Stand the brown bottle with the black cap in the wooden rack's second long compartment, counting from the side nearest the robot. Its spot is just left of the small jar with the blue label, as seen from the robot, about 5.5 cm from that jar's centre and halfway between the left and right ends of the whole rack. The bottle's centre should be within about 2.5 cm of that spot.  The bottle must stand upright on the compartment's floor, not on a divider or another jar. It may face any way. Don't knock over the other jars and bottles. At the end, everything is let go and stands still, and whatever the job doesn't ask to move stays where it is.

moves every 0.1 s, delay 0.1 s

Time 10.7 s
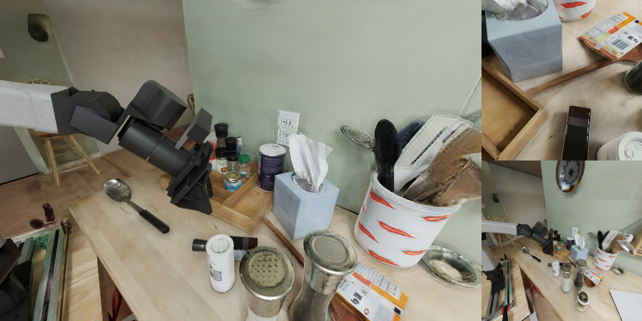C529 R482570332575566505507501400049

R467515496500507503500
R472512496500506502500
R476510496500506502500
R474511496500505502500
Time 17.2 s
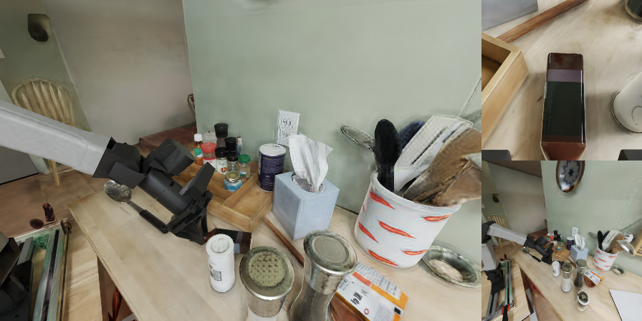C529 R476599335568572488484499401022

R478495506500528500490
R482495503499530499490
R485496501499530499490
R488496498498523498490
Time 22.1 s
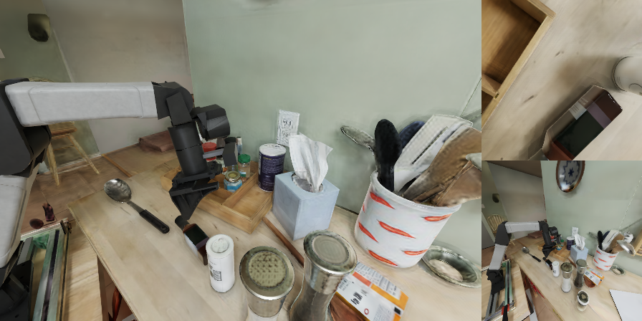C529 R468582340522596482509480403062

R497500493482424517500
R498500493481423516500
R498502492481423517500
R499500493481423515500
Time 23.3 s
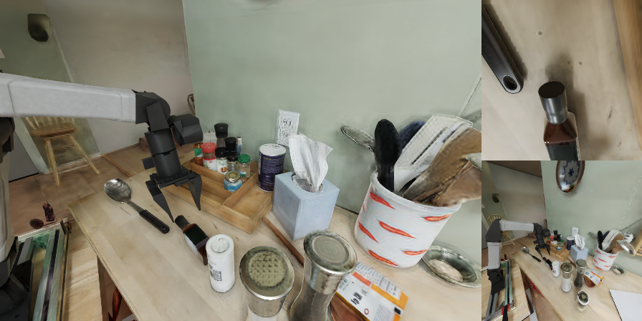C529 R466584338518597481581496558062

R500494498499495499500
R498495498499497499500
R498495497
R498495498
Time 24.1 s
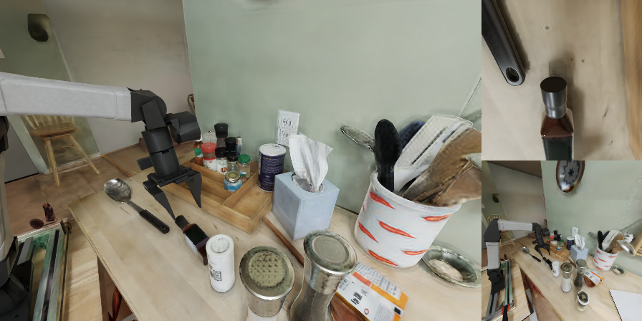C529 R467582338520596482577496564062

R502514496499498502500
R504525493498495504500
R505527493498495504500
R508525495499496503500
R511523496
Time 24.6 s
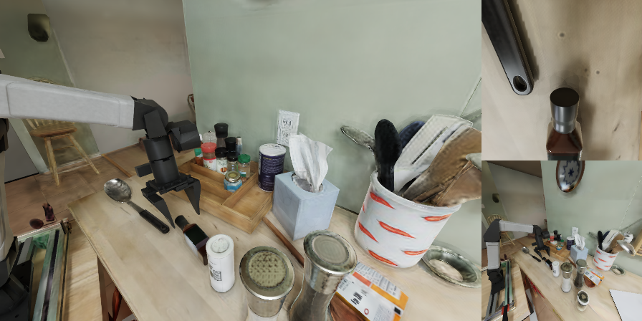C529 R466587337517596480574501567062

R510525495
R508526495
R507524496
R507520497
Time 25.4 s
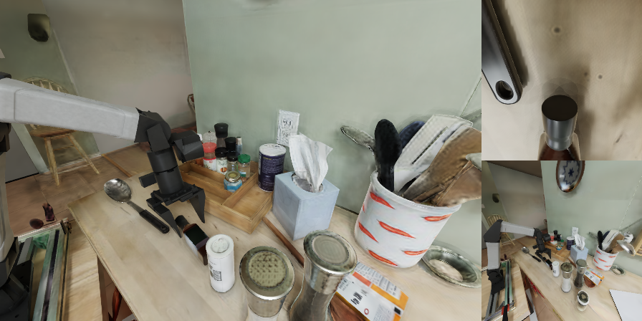C529 R468594336520596481573499569062

R504520495500500503500
R503517496500500503500
R503514498
R502514498500501503500
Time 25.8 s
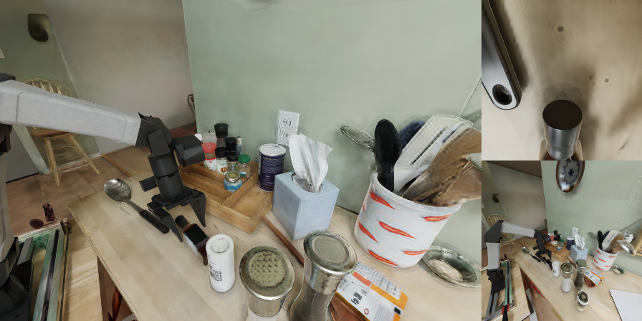C529 R469596335520596481572499569062

R501514498500501503500
R501514498500501503500
R501512498500501503500
R500507499
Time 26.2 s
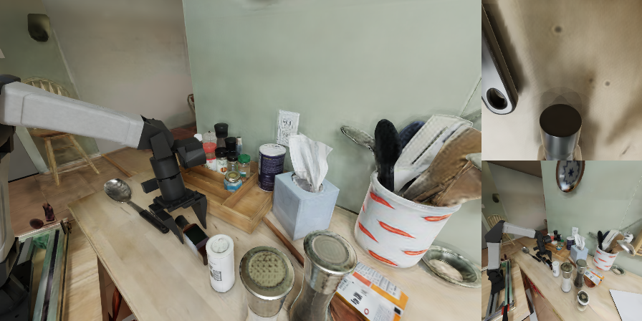C529 R469598335518596481573500569062

R500502500
hold
hold
hold
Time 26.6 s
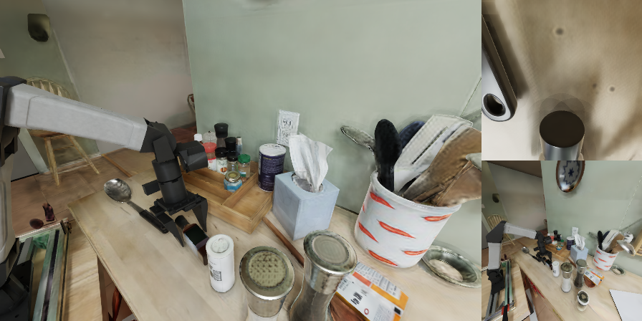C529 R469599334517597481573501568062

R500499500500500500460
R500499500500500500460
R500499500500500500460
R501499500500500500465
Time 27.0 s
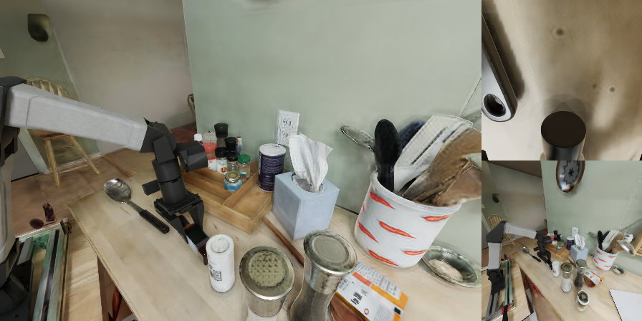C529 R469599334517597481573501568036

R501499500500500500465
R501499500500500500466
R501492501
R501485502502501500490
R501475505508505500490
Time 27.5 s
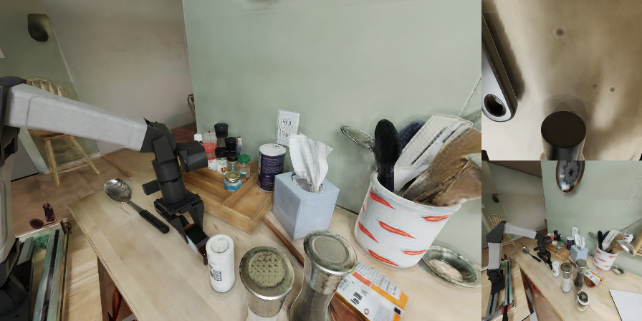C529 R469599335516597481573501568036

R502467507514509500490
R503463509519513500490
R501461510521515500490
R498462512522516500490
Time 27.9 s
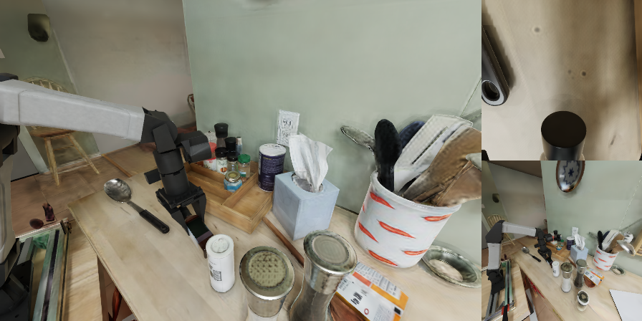C529 R470593337513599493578494563036

R495462515523516500490
R495462517524516500490
R496459518524517499490
R498458519525517499490
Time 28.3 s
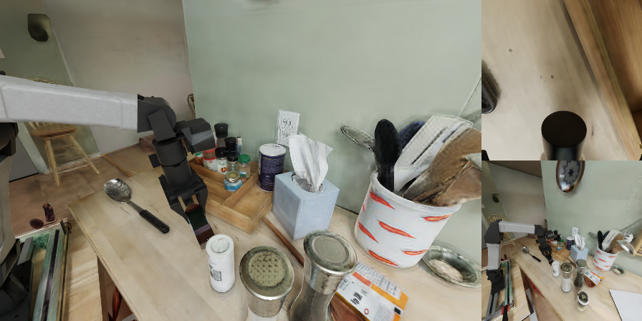C529 R470588341510599512586486548036

R498459520525517498490
R498461521525517499490
R499462523526517498490
R503461525526517497490
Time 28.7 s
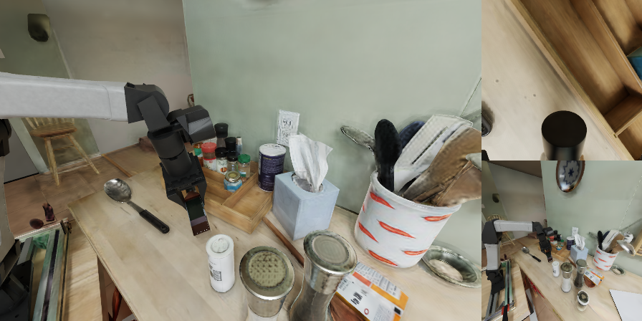C529 R469582345510595530593481530036

R505461527527517496490
R506462528527517496490
R505465528528517496490
R504469529528516497490
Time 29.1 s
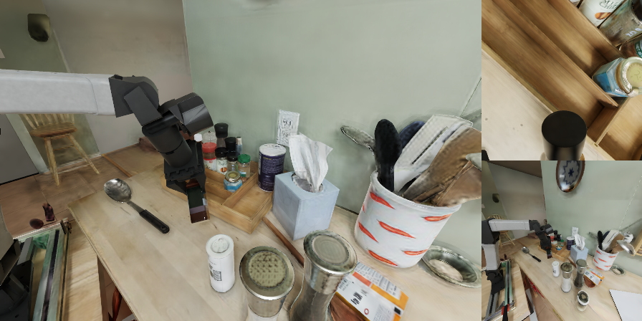C529 R470576352516586548597477510036

R504471529528516498490
R507470531528516497490
R508468532528517496490
R509467533529517495490
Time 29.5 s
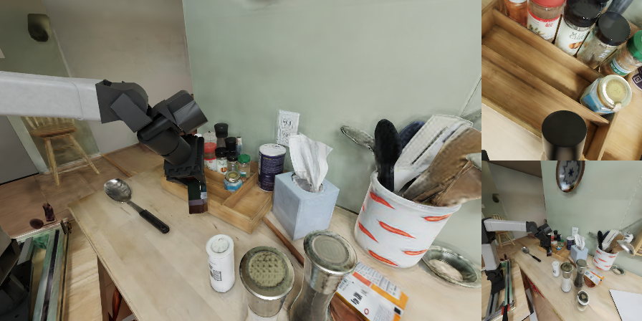C529 R470574358522575563597481489036

R509466534529516495490
R510465536530516494490
R510464538530515494490
R509463539529514494490
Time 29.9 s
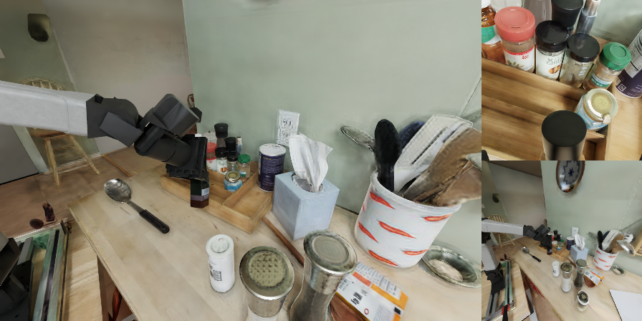C529 R471574364534561571594487467036

R509462536527512493490
R508461537525509491490
R506462535521503490490
R504462536519501490490
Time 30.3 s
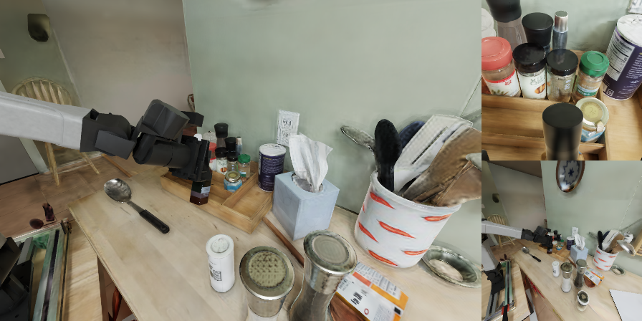C529 R473574367546551573586495450035

R502462535519500490490
R501463534518501490490
R500463533519500490490
R500464532518501491490
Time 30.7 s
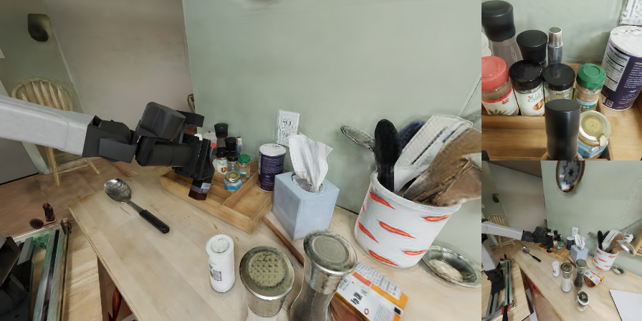C529 R474573372550544574583498445035

R499465529517501491490
R500467522513500492490
R502472512510501493490
R504474506508502494490
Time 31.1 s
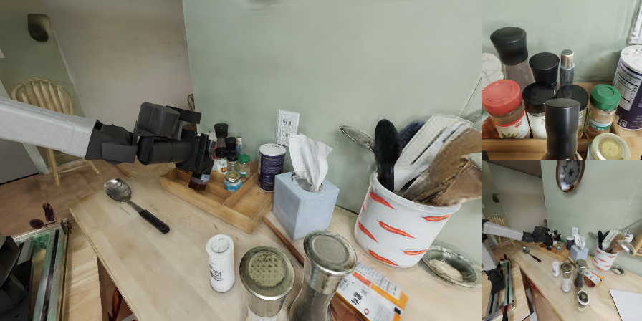C529 R473570378551536579584502445036

R503477505506501494490
R502478504505501494490
R501479504505501494490
R501480503505501495490
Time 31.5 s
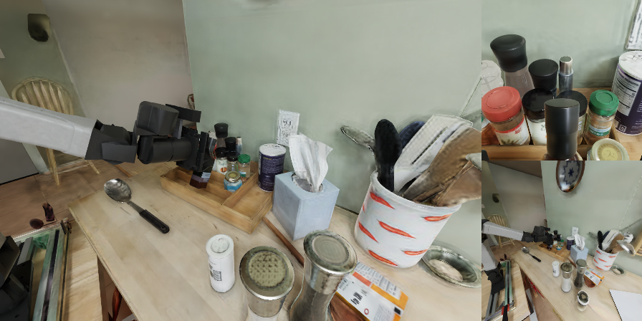C529 R474569379552533579583502445036

R500483502504501495490
R500487502502500496490
R499493502
hold
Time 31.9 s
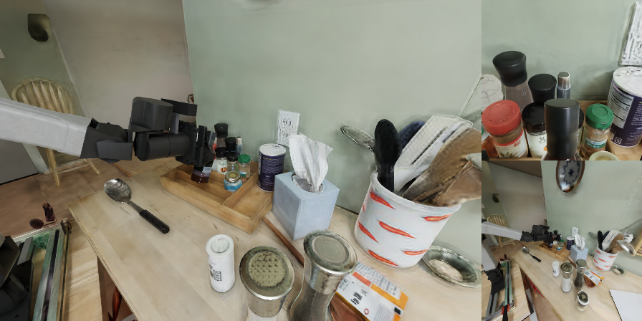C529 R474564379554528580583501444036

R499503501
R500503500
R500503499
R500503499
R500502499
R500502499
R500502500
R500502500
R500502499
R501501502502500500490
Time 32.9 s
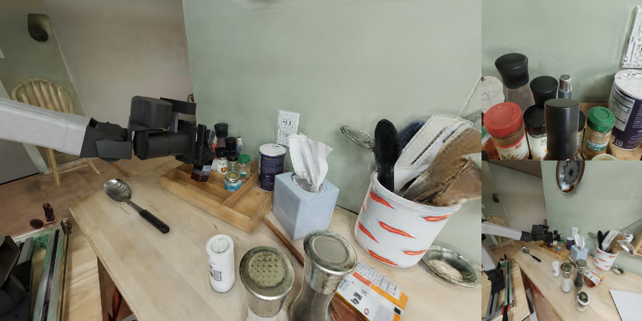C529 R474564380554527580583500444036

R503499504504500498490
R505497507507500496490
R507495511509500494490
R508495513511500494490
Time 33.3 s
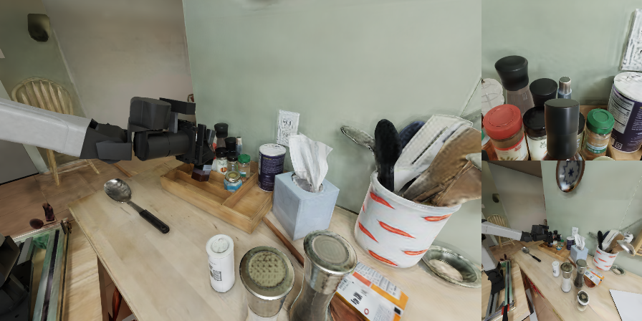C529 R474563380554525580583500444036

R509496515512500493490
R510498516513500493490
R510500516513500493490
R510499516513500492490
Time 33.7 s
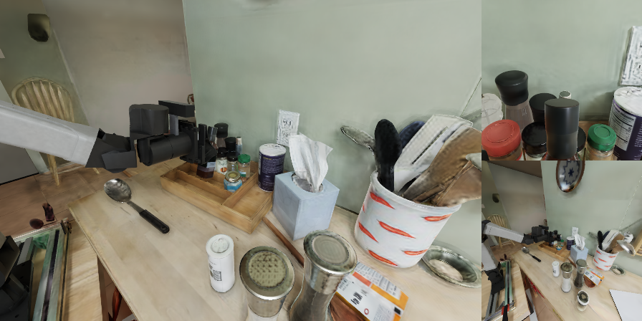C529 R476562383556514582583500444036

R509497515513500491490
R507495511511500493490
R506495510511500493490
R506496509510500493490
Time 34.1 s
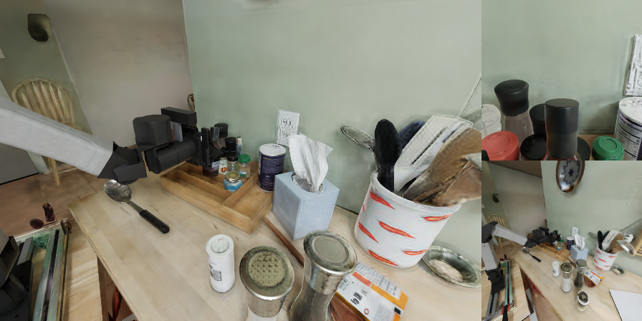C529 R478563387555504583583501445036

R505499509510500494490
R505502509509500495490
R504503509509500495490
R504501507508500495490
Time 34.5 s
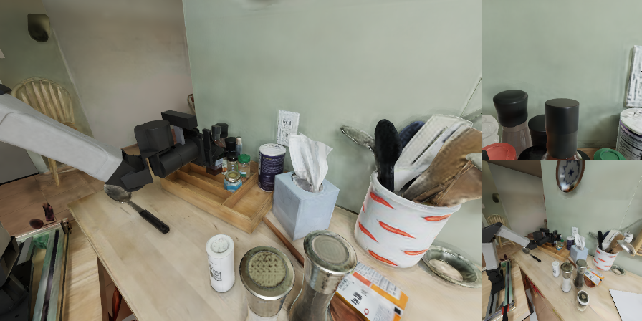C529 R480563389555495583583500445036

R502500504507501496490
R501499502505501498490
R500499501504501498490
R500501501503500499490
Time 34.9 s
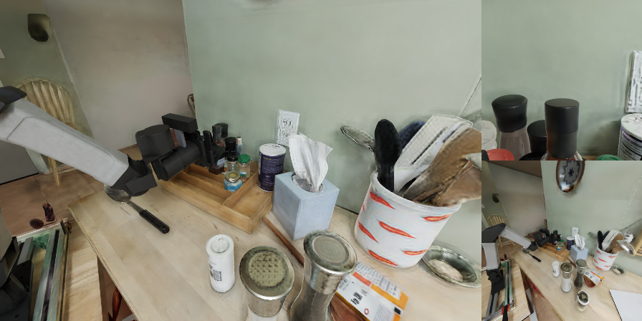C529 R481563390555490583583500445035

R500502501
R500504501
R500504501
R500503501
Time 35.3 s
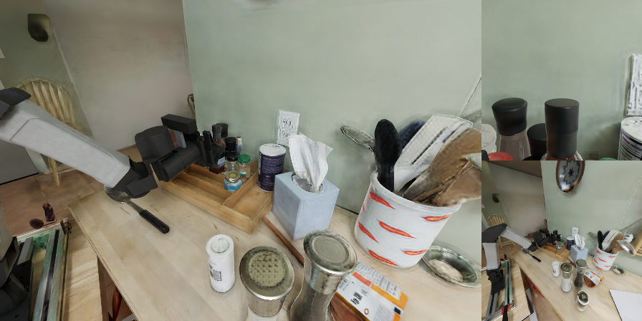C529 R481563391555488583583500445035

hold
hold
hold
hold
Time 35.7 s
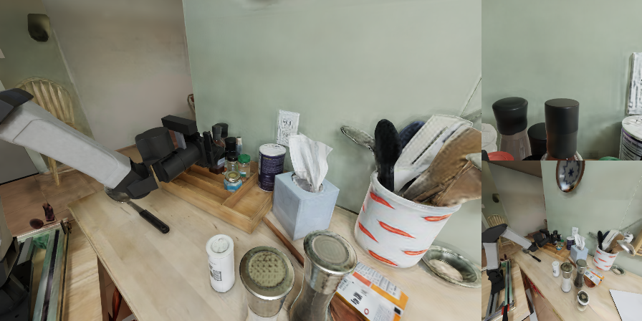C529 R481563391555487583583501445035

hold
R500510500
R500519500
R500529500
R500531500
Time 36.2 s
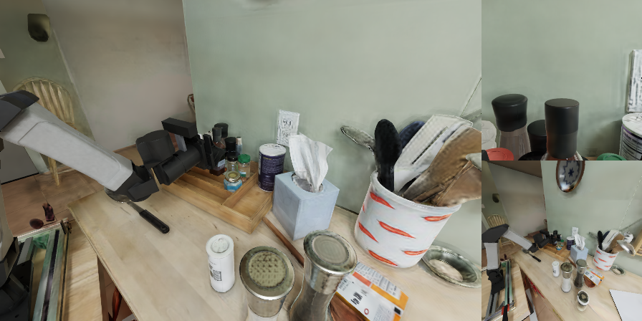C529 R481566391555487583583501445035

R500524500
R500513500
R500505500502500496490
R500502500502500496490
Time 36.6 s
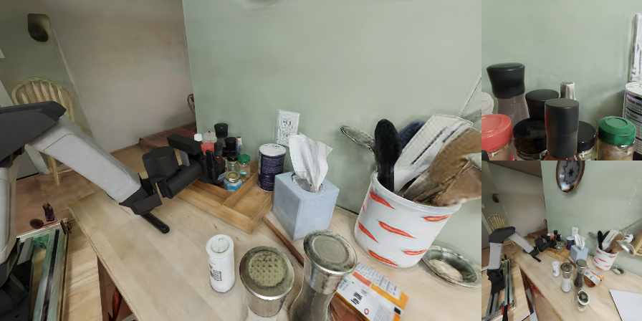C529 R481577391555491583583502445035

R500503500502500497490
R500505500
R500506500
R500506500
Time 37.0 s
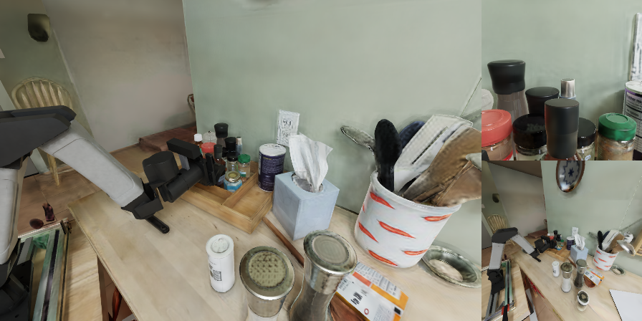C529 R481579391555488583583501445035

R500506500
R500504500
R500503500
R500503499
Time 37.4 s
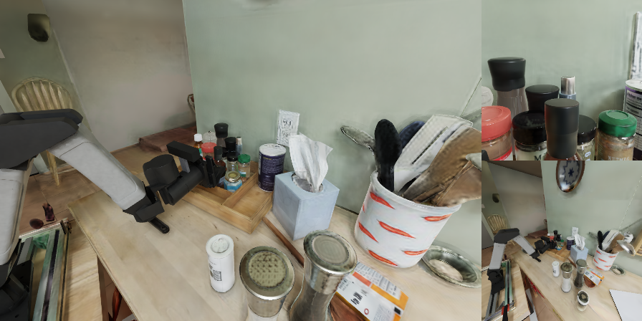C529 R481580391555487582583500445035

R500504499
R500503500
R500503499
R500504500
R500504500
R500503500
R500503500
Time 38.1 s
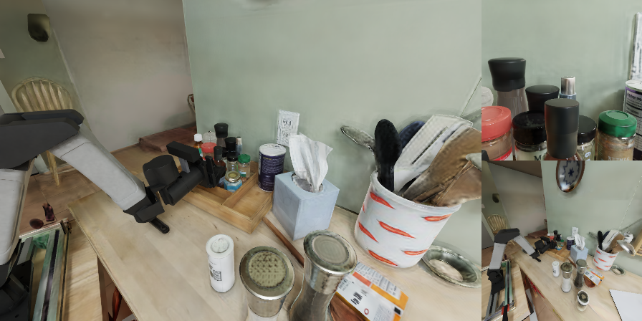C529 R481580391555486582583500445035

R500503499
R500503500
R500503500
R500503500499500501516
R500503500499500501516
R500503500499500501515
R500503500
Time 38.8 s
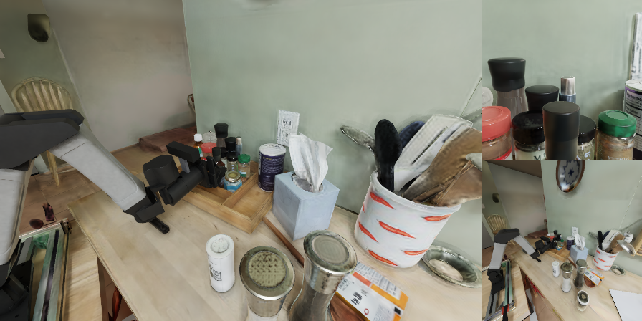C529 R481580391555486582583500444050

R500503500
R499503500
R499503500
R500503500
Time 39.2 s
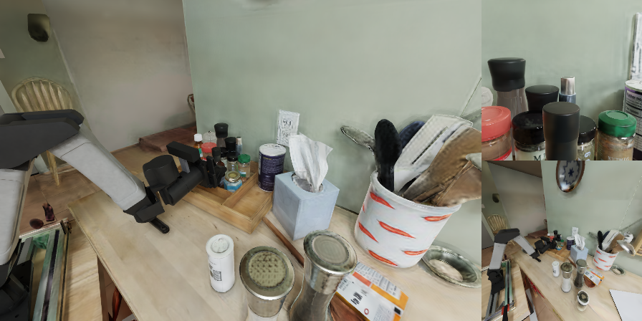C529 R481580391555486582583500444049

R495497493
R491491486
R483476475493500505500
R478457467489500506500
